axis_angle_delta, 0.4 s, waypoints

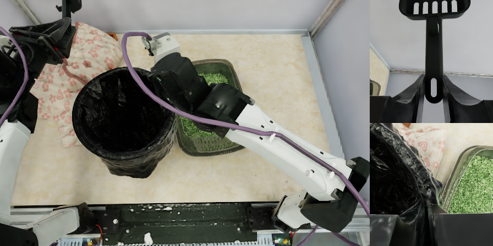R 331 52 266, 69 44 -58, 49 -87 -8, 5. L 447 271 370, 97 -26 -2, 3 4 100, 21. Camera 39 3 789, 35 -2 -94, -2 -100 1

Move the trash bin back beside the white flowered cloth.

right position: 0.1 0.3 -1.6; rotation: 0.01 0.55 0.83 1.8; gripper: 0.0
left position: 0.0 0.0 0.0; gripper: 0.0
